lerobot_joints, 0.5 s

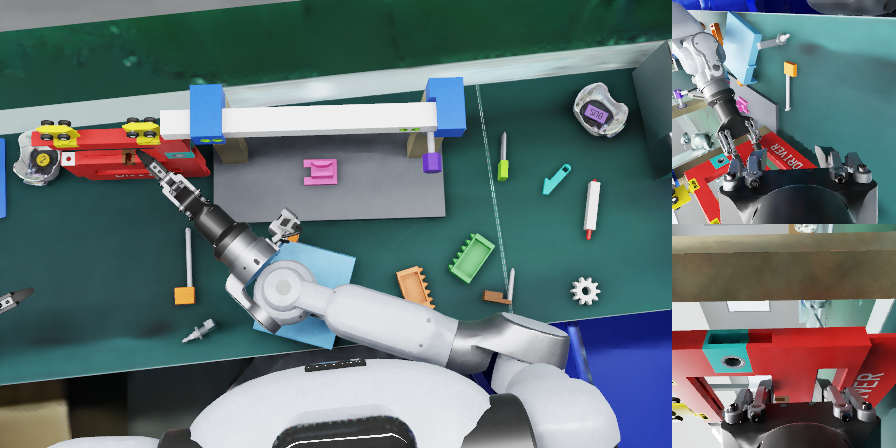R joints -48 81 -38 90 108 25 -9, 441 248 140, 76 65 0, 1 0 -100, 44. L joints 72 28 34 -95 58 -6 -69, 252 427 179, 41 -71 -56, 0 62 -79, 56. Camera 120 -3 1273, 17 -2 -99, -11 -99 0
{"right_j1.pos": -48.1, "right_j2.pos": 80.6, "right_j3.pos": -38.2, "right_j4.pos": 89.6, "right_j5.pos": 107.6, "right_j6.pos": 24.9, "right_j7.pos": -8.9, "right_grip.pos": 49, "left_j1.pos": 72.2, "left_j2.pos": 28.2, "left_j3.pos": 34.4, "left_j4.pos": -95.3, "left_j5.pos": 58.2, "left_j6.pos": -5.6, "left_j7.pos": -69.3, "left_grip.pos": 62}

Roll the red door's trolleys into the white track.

{"right_j1.pos": -47.6, "right_j2.pos": 77.8, "right_j3.pos": -39.0, "right_j4.pos": 91.5, "right_j5.pos": 109.6, "right_j6.pos": 25.4, "right_j7.pos": -9.7, "right_grip.pos": 0, "left_j1.pos": 72.2, "left_j2.pos": 28.2, "left_j3.pos": 34.4, "left_j4.pos": -95.3, "left_j5.pos": 58.2, "left_j6.pos": -5.6, "left_j7.pos": -69.3, "left_grip.pos": 63}
